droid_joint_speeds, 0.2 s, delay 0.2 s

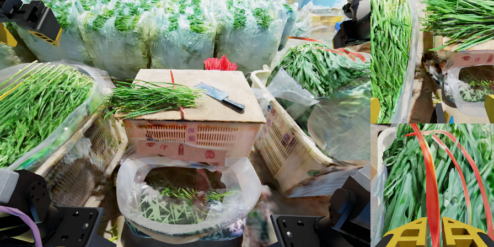R joints -25 119 117 -45 -8 -24, 514 -518 238, 68 -16 -72, -4 -98 19, 9. L joints 13 78 97 -83 7 12, 279 346 306, 45 -2 -89, -1 -100 2, 93. Camera -73 -1 404, 72 2 -69, 4 -100 0

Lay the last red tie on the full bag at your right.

[0.00, -0.01, -0.13, 0.10, 0.01, 0.01, 0.96, 0.00, 0.00, 0.00, 0.00, 0.00, 0.00, 0.00]
